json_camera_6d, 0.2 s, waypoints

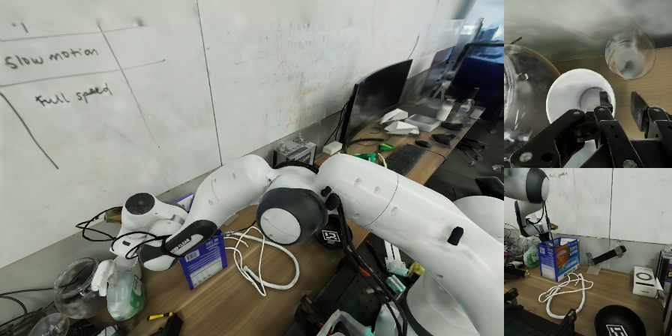R -437 304 768, -42 61 67, 78 -14 61, 24. Camera 836, -3 -80 -60
{"arm": {"position": [-0.437, 0.304, 0.768], "rotation": [-0.466, -0.783, 0.412, 0.777, -0.138, 0.614], "gripper": 0.024}}

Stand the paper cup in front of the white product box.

{"arm": {"position": [-0.443, 0.304, 0.770], "rotation": [-0.470, -0.794, 0.386, 0.769, -0.153, 0.621], "gripper": 0.024}}
